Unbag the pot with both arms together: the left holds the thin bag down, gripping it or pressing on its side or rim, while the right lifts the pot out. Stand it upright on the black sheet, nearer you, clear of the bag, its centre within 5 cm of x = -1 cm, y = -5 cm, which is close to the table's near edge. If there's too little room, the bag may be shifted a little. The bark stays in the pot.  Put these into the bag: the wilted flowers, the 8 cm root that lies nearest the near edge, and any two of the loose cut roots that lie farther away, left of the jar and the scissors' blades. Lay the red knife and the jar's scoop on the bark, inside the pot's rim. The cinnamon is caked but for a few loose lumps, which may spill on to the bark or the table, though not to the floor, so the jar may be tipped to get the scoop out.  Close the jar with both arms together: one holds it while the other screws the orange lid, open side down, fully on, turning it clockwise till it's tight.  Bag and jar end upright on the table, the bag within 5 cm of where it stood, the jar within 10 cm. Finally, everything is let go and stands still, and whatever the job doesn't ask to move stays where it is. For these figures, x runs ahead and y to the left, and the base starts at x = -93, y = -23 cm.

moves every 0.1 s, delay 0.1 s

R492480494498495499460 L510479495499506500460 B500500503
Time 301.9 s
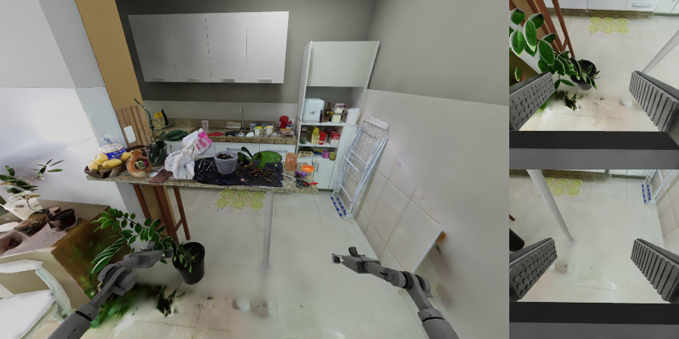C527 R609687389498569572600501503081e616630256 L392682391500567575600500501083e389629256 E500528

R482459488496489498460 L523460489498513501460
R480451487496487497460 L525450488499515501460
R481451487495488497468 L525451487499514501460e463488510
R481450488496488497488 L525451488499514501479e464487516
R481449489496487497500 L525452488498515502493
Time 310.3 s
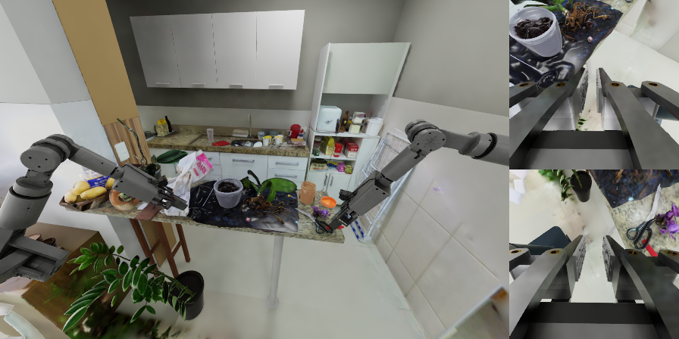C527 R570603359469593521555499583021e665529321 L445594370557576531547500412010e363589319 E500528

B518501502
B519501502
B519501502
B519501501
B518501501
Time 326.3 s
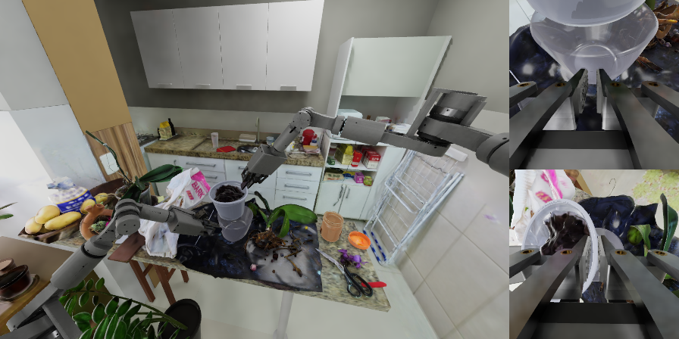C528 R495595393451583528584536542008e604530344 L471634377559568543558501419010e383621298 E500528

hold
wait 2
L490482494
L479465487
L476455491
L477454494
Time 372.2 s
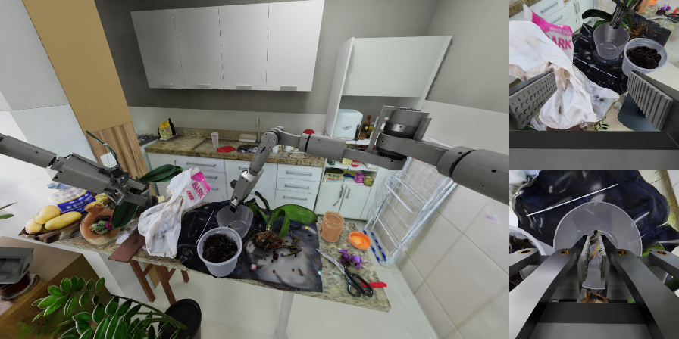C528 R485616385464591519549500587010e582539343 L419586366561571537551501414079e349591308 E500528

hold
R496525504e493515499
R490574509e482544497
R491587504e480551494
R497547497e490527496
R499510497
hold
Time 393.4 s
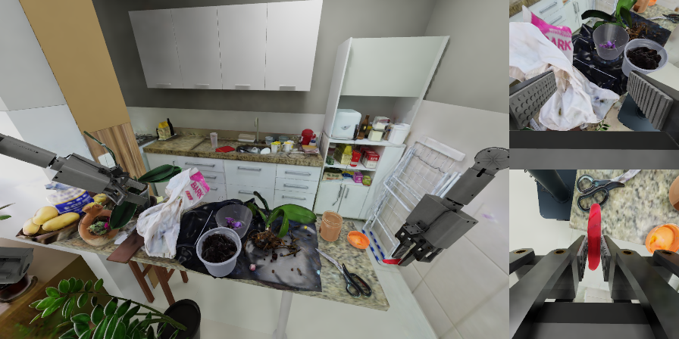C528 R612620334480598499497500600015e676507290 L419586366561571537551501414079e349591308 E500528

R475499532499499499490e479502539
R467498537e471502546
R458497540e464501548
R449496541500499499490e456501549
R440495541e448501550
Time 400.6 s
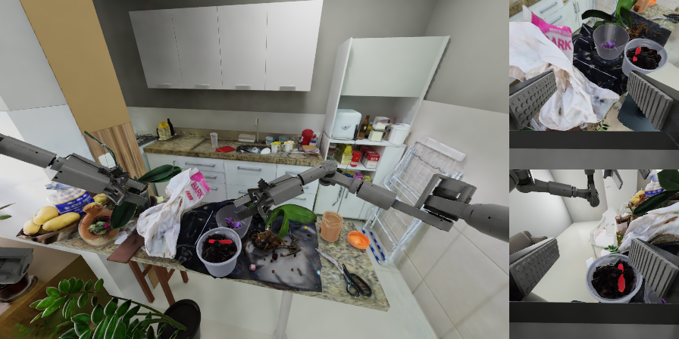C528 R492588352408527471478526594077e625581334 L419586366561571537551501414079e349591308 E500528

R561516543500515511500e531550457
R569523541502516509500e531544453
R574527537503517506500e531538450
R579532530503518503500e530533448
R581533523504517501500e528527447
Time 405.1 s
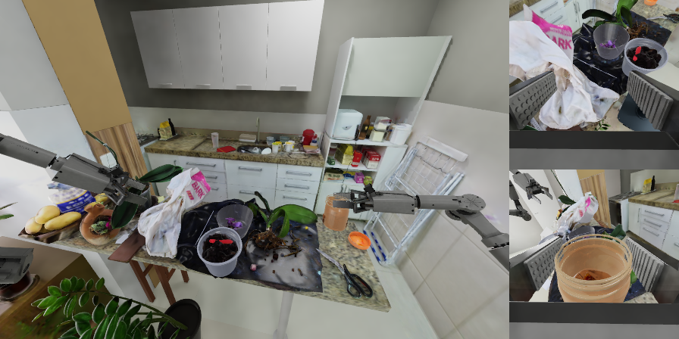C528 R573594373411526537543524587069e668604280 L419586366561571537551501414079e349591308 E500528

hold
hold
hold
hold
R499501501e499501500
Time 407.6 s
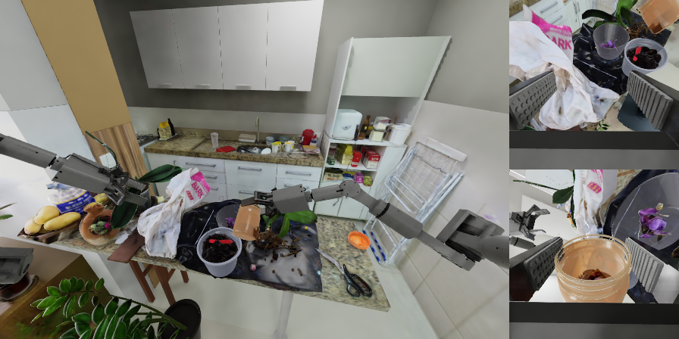C528 R493602366409539515542586529069e631594325 L419586366561571537551501414079e349591308 E500528

R462499478493500498490e476480520
R467500479494500498490e478480518
R471502480495500497490e480481516
R475501482496500498490e481482514
R479501485497500498490e484483511
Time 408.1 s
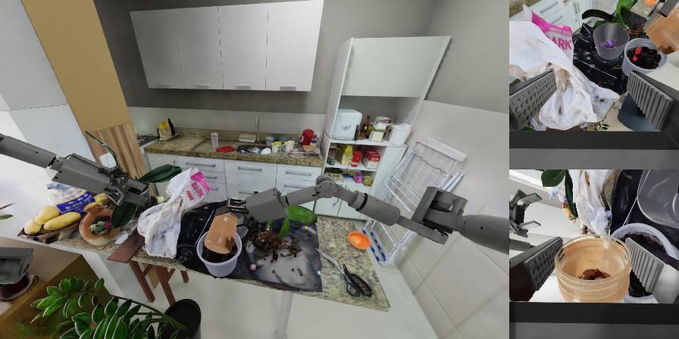C528 R477603356411544511546587520069e621585334 L419586366561571537551501414079e349591308 E500528

R484502487498500498490e486485509
R487501490498500499490e489488507
R491501493e492491505
R495500496e495495503
R498500498e498498501
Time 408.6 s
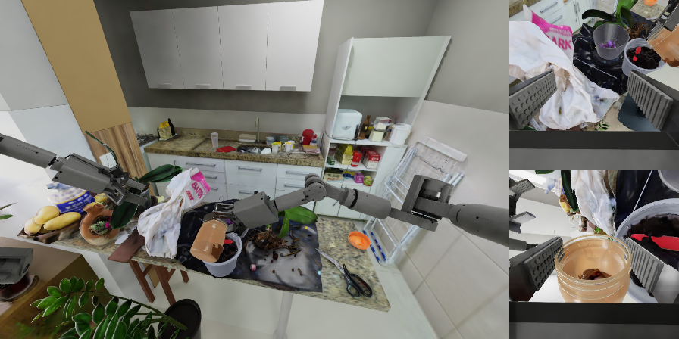C528 R471604351412547510548586516068e615579337 L419586366561571537551501414079e349591308 E500528

hold
hold
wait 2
R500501500492503502490
R500503500485507504490
R500504500483508504490
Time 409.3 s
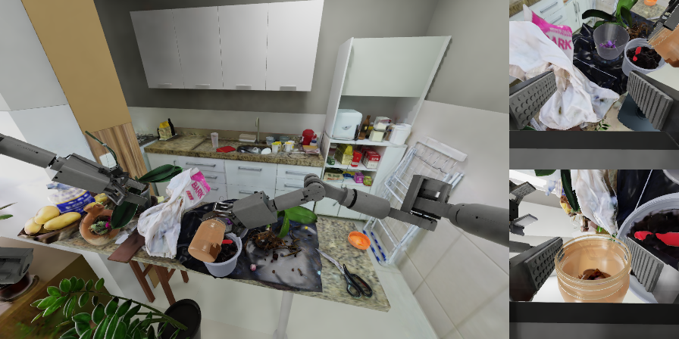C528 R470604351411545509546588508068e615580337 L419586366561571537551501414079e349591308 E500528

R501505499484507505490
R500505500484507505490
R500506500483507505490
R500505500483507505490
R501505500483508505490
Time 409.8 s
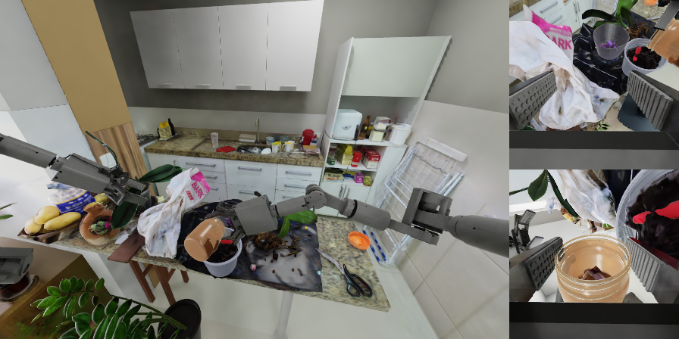C528 R470606351409540508537589474068e616588333 L419586366561571537551501414079e349591308 E500528

R500505500483508505490
R500505499483507505490
R500504499483507505490
R500504500483507505490
R500504500483507505490
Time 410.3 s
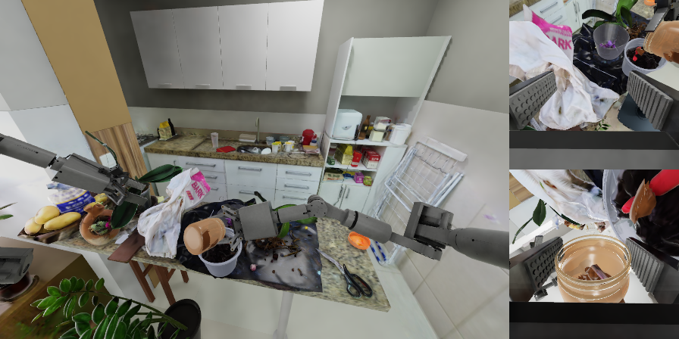C528 R470609351407535509523578442068e617596328 L419586366561571537551501414079e349591308 E500528

R500504500483508505490
R500504500485506504490
R500504499487504504490
R500503500489503503490
R500503500487504504490
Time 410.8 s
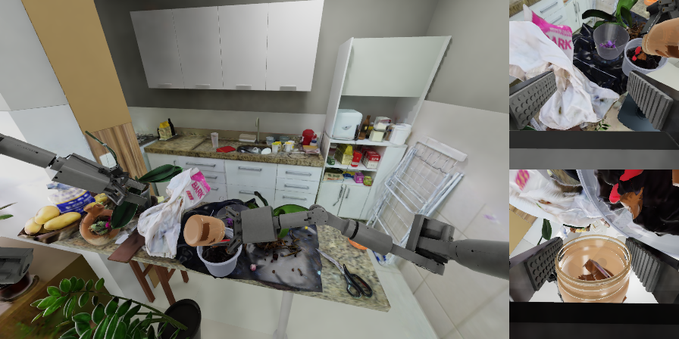C528 R470611351405530510510560421068e617603323 L419586366561571537551501414079e349591308 E500528

R500503500483505505490
R500503500482505505490
R500504499483505505490
R500502500491503503490
hold
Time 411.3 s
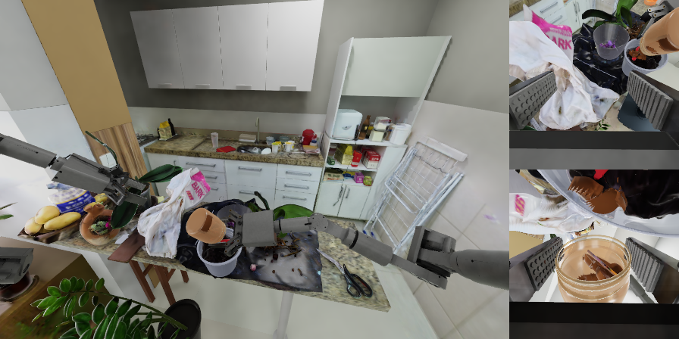C528 R470612351404525511499535406068e617608318 L419586366561571537551501414079e349591308 E500528

hold
hold
hold
hold
hold
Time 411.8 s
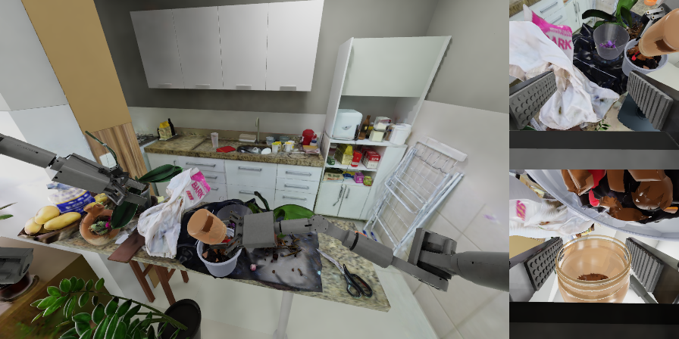C528 R470613351404525511498534406068e617608318 L419586366561571537551501414079e349591308 E500528

hold
R502483492
R504467484
R509468489508498499490
R513478497514497499490
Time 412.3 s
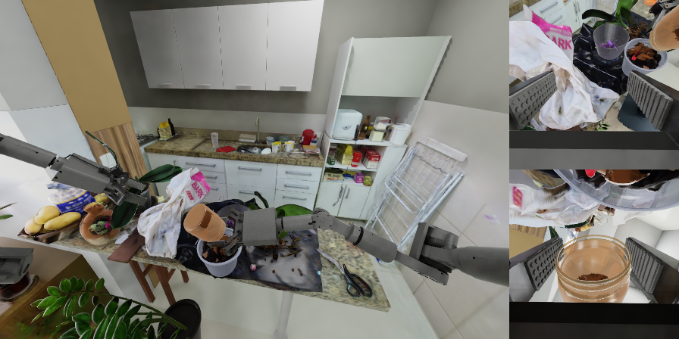C528 R472603346404525510499537407068e620604321 L419586366561571537551501414079e349591308 E500528

R517481501515497499490
R519481502514496498490
R520480502514496498490
R520480503515497498490
R511489502531493496490
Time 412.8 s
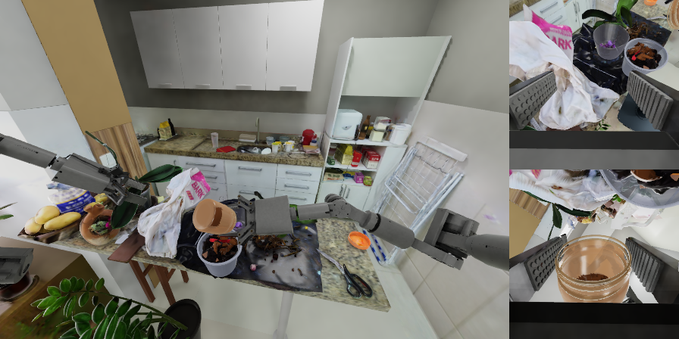C528 R481593347404525511506561421068e629595325 L419586366561571537551501414079e349591308 E500528

R503497501547488494490
R501501500550487494490e508480509
R501500500550487494490
R501501500550488493490
R500500501550488494490
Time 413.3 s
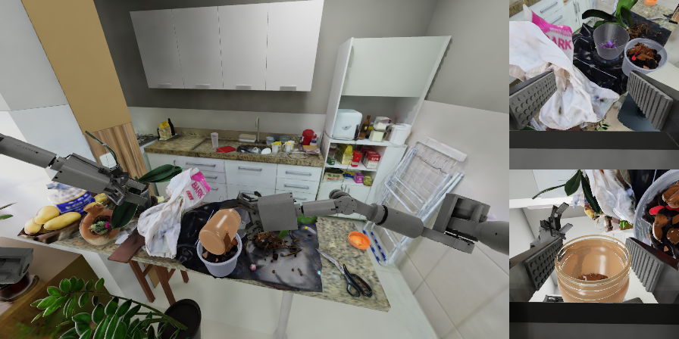C528 R482592347404524511524597497068e633587328 L419586366561571537551501414079e349591308 E500528

R500500500550487494490
R500500500549487494490
R500500500550488494490
R500500501550488494490
R500500500550487493490e502482507
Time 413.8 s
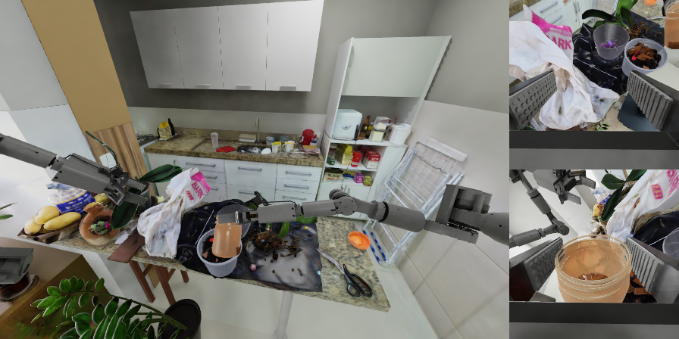C528 R482592347404524511522551583068e634582331 L419586366561571537551501414079e349591308 E500528

R500499500549488493490e502482507
R500499501527493497490
R500500500505498500490
hold
hold
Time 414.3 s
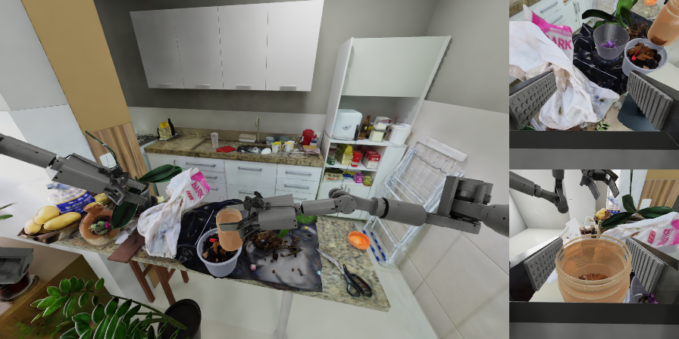C528 R482591347403524511511500599068e636577333 L419586366561571537551501414079e349591308 E500528

B500495499
B500490497
B500485496
B500482496
B501482496
B501482496
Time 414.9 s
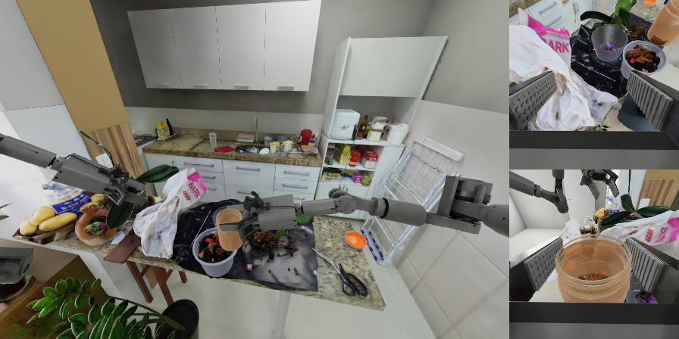C528 R484591345404524512512500599068e637577329 L422586365561571536550501414079e351591309 E500528

B501482495
B500482495
B500482495
B500482495
B501482496
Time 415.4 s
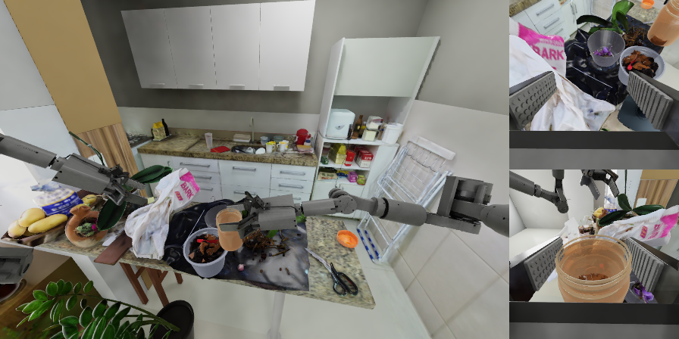C529 R478591344404524512512500599068e631577328 L416586364561571536550501414079e345591308 E500528

B501482496
B501482496
B501482496
B500482495
B500482495
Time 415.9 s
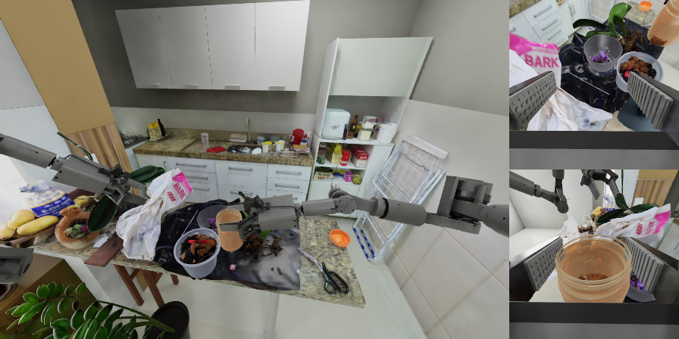C528 R479590346403524511511500599068e632575332 L416585365561571537551501414079e346590307 E500528

B500482495
B501482495
B501482496
B501482496
B500482496
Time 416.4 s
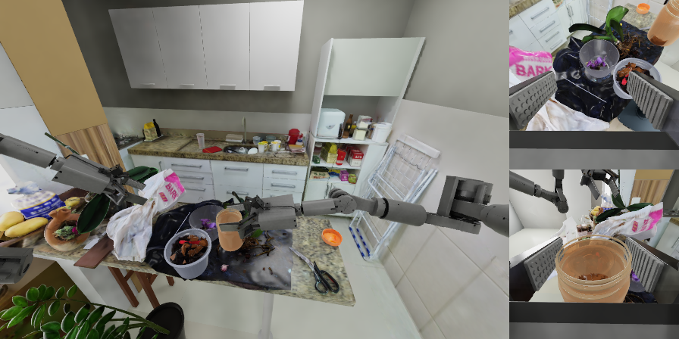C528 R483585345403524509510500600068e636571333 L420580363560571538552501415079e351585305 E500528

B500482496
B500482495
B501482495
B501482495
B501482495
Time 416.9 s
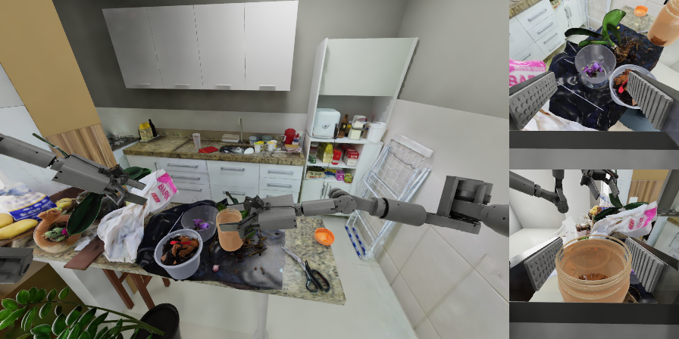C527 R482589345403524510510500599068e635574332 L419583364560571537552501415079e349589305 E500528

B501482496
B500482496
B500482496
B500482495
B501482495
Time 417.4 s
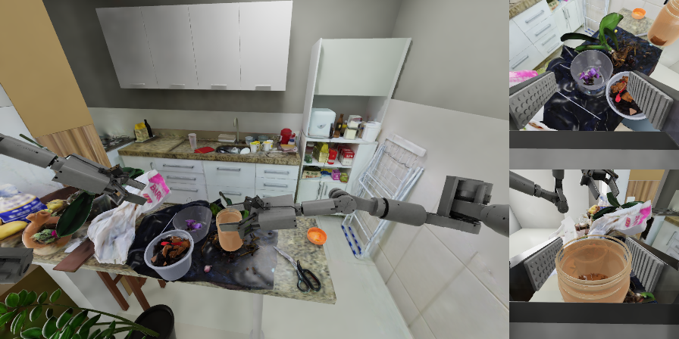C528 R480587344404524512512500599068e633573328 L418582364561571536551501414079e347588307 E500528

B501482495
B501482495
B500482496
B500482496
B500487497
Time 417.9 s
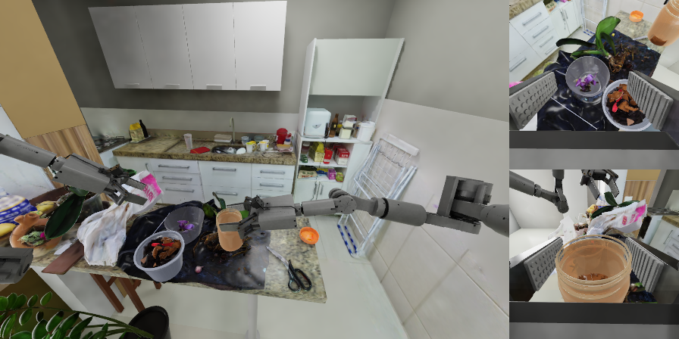C528 R481595343403524510511500599068e633581329 L418590362561571537552501414079e347595304 E500528

B500492498
hold
hold
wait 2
R501502504500501500490e501497501
R503507514500504500490e502493502
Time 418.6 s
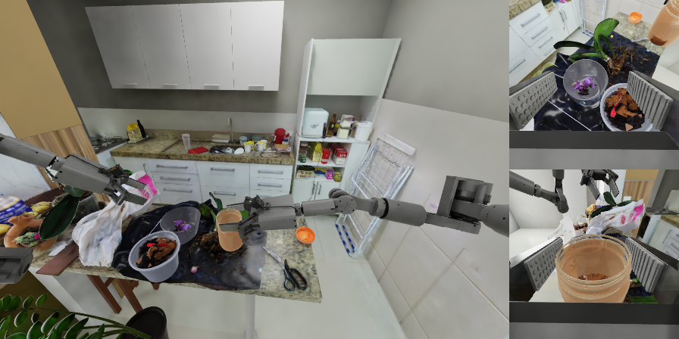C528 R479594345404524512512500599068e632579330 L416589365561571536551501414079e345594308 E500528

R506514526500507500490e503489502
R510520535500509500490e504486503
R516524541500510501490e506482503
R523526542502510502490e507478503
R529527540503508502490e508476503
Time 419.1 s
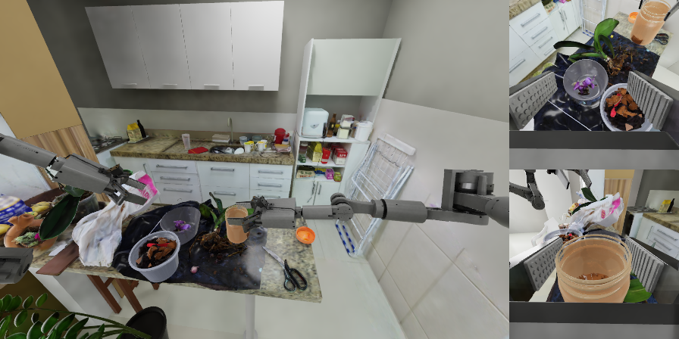C528 R484604362406522526527501596069e634572331 L416589365561571536551501414079e345594308 E500528

R534524533504504501490e508474502
R539523525503502501490e509473502
R541522516503498501490e508474501
R543523507501495499490e507475500
R543522499500493498490e507476499
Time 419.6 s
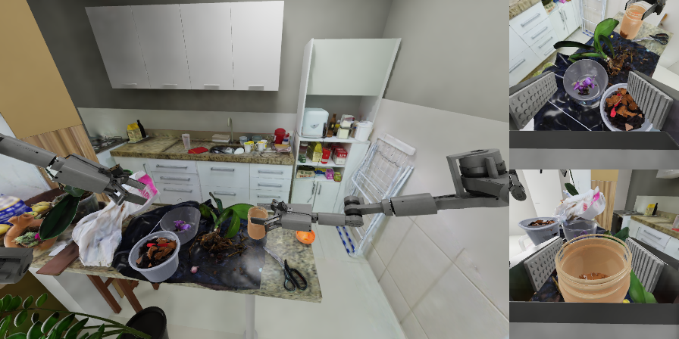C528 R503616374406517530530498595069e638560332 L416589365561571536551501414079e345594308 E500528

R541520494499493497490e506479499
R537518492498493496490e505483498
R529512493498494497490e504487499
R517507496499497498490e502493499
R506503499e501497500
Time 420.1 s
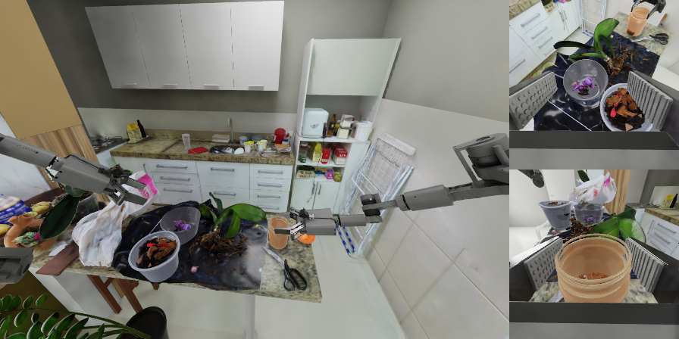C528 R522626371404523518518500598069e641551331 L416589365561571536551501414079e345594308 E500528

hold
hold
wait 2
R501500501
R502502502
R502503503
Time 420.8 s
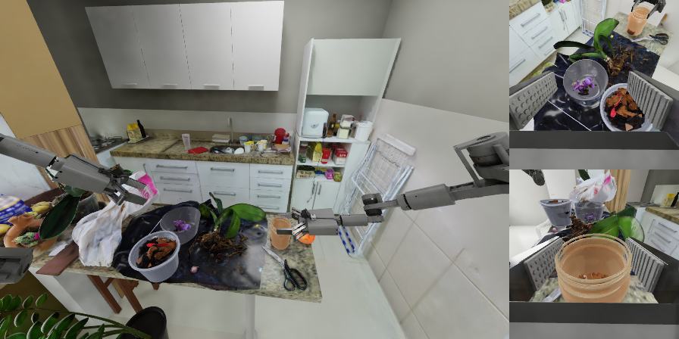C528 R523626371404523517518500598069e641550331 L416589365561571536551501414079e345594308 E500528

R502503503
R501501502
R501501502
R502502503
R502503503
